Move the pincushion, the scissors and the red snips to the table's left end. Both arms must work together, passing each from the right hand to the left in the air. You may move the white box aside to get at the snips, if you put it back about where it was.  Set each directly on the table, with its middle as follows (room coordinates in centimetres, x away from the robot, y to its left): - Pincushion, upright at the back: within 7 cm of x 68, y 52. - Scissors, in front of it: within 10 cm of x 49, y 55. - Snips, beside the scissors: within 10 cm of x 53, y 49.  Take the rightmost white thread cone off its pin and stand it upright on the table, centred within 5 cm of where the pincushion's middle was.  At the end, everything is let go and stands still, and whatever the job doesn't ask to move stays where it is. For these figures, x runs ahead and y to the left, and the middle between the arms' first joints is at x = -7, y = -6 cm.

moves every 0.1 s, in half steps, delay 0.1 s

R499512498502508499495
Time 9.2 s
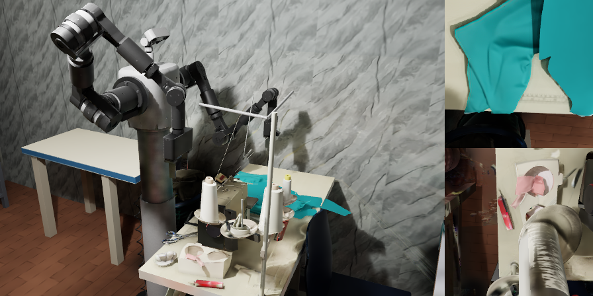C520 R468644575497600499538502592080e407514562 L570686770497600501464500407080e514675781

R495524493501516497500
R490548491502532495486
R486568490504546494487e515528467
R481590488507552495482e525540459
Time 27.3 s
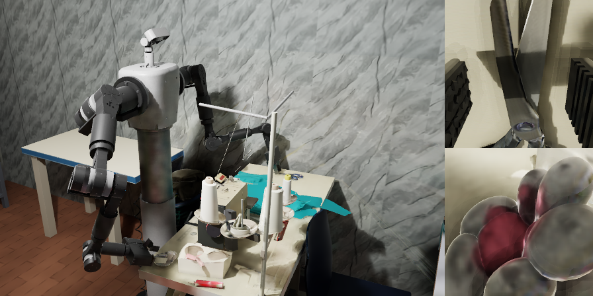C520 R447740589579542544549500413079e422635530 L591743808531594485543500590042e489689789

R507522506 L479426512
R501516504 L473408514
R499508503500498500460 L475410513
R499502503500498500460 L479416512e518490480
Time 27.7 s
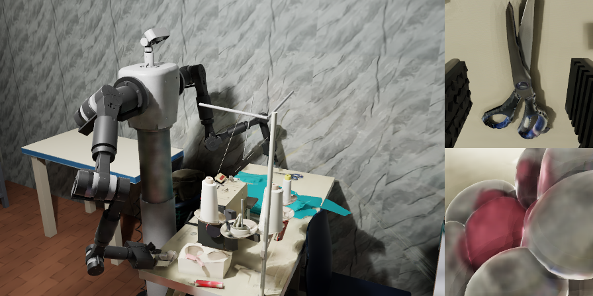C520 R448744590579542545549500413075e423638532 L585728811530594485543501590042e489689788

R500500500500500500460 L486442507e517490481
R500500500500500500460 L492460503
R500500500500500500460 L496482501
L500494500
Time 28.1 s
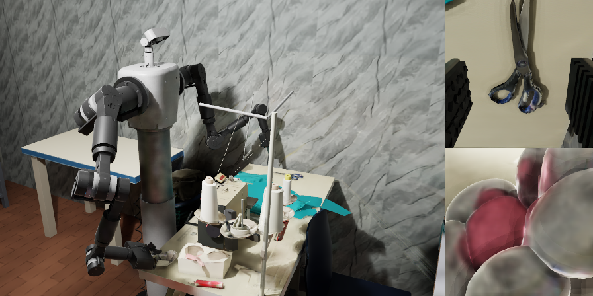C520 R448744590579542545550500413071e423638532 L582717813531594485543500590042e492687786

hold
hold
R501492502 L499498492501504502500
R499486504 L496496484501510502500
R504476522 L492492467501524502505
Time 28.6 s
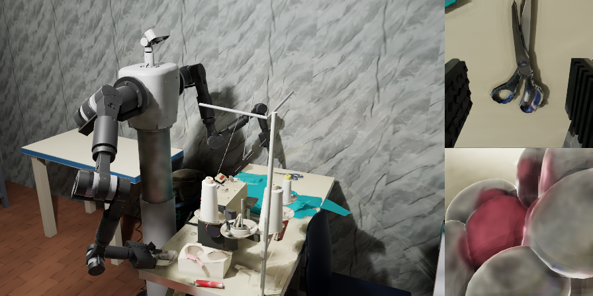C520 R449744591579542545550500413071e423638532 L581717812530594485544500590042e492687786

R508470540 L487490452499534503505
R519470570 L482486440499540504506
R526472595 L480484435499546504505
R532474616 L479482431499550504506
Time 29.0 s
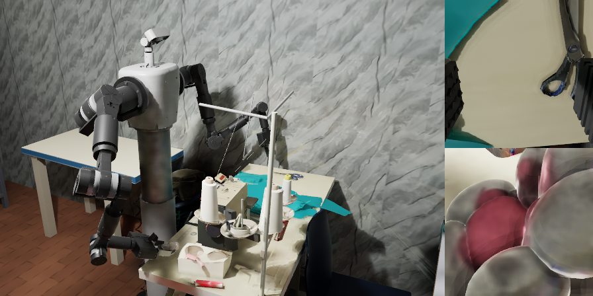C520 R450738601579543544550499413071e425637532 L578714800522595477567503574050e493687787

R536478623 L480482433499548504505
R538478627 L477482432499548503506e512492487
R536478627 L475482432499550503505e513492484
R537474629504498499490 L474480429499548503506
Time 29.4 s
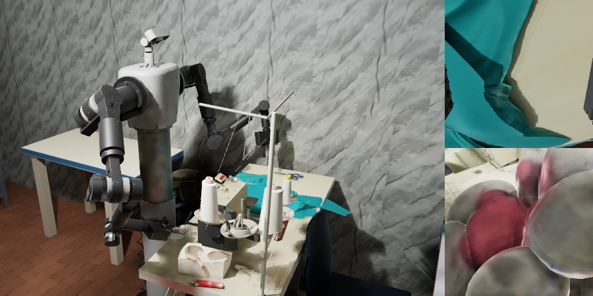C520 R459734626579543544549498413071e433644540 L572710786509595471590505544059e496686787

R539472630504496501490 L474478429498548501505
R543468629503492501490 L470478430498550501507
R543464625502492499490 L469478433498550501505
R546462626504494499490 L468476431497550499506
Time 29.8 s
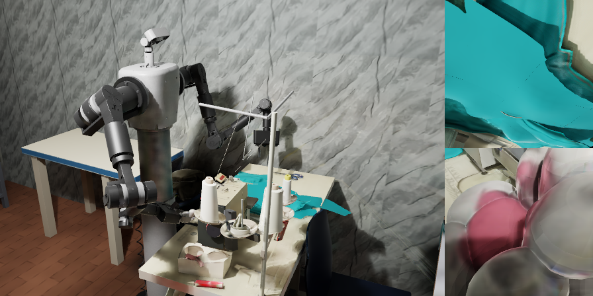C520 R467729651577543547552499415071e442652552 L566705771497595468599506508069e498685784

R547462628504494499490 L466476431497548499505
R544462627 L467476433497548499505
R544464627 L467476433497550499500
R546466626 L465476434497550499500
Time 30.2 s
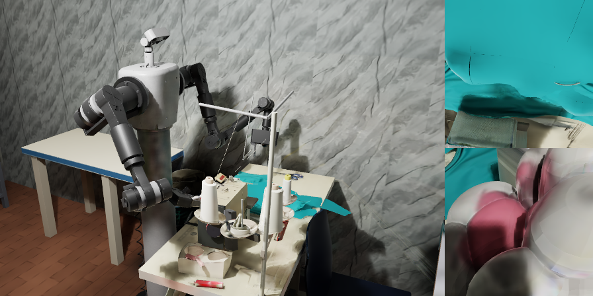C520 R477722676576543549555499416071e451658567 L559700757485594470595505471077e501683781

R550464626 L463474433497550497500
R559464615502502499490 L463474433497548497500
R568462609 L461474433497548497500
R581464598502502499490 L462476437497548497500e519488493
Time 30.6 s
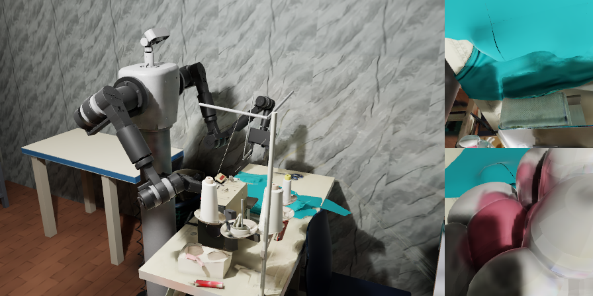C520 R489716700576543548554499416071e460661586 L551695743477594475578503437077e503681777

R594466589502504499490 L462476437497550497500e525488497
R607468572502506499490 L467486450499540496500
R612474557501506497490 L470496458499530498500
R607482537501508497490 L474510471500520500500
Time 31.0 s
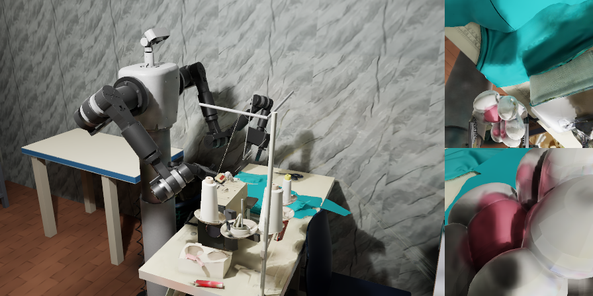C520 R509712717577543546551500414071e467659600 L543691731471594482554500416077e506679775

R601488525501508497490e514488533 L478518480500510500500e502508523
R571492514e508494521 L486516490e505508532
R543494508500504500490 L494514502
R520498503 L496508501
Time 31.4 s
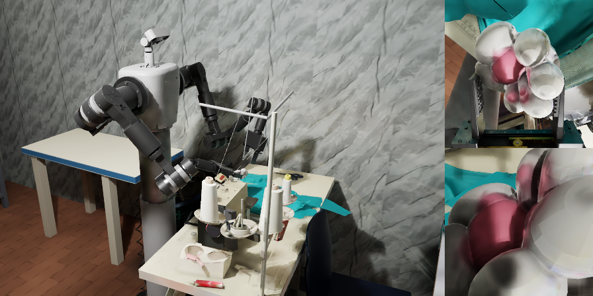C520 R527710721580542543547500412071e470656606 L539694727470594484547500412077e507679777

R507496502
hold
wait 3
L497508499
L492518496
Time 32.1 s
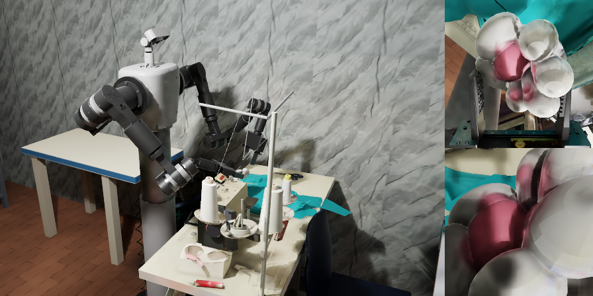C520 R528710721580543542547500411071e471655607 L538695727470594484547500412077e506680778

L483536494
L478550491e481520530
L474552493499500503500e483520534
L478552497
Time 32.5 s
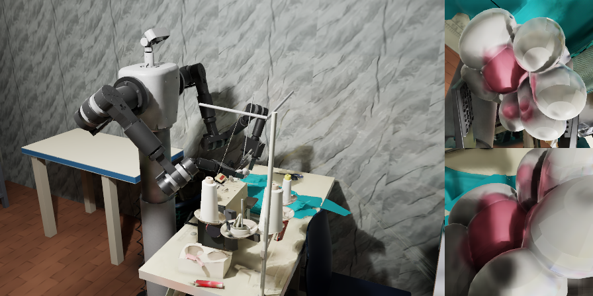C520 R528710721580543542547500411071e471655607 L535702725470594483547499412077e503683781

L483544495
L486536497
L491526499
L494516500e504502518
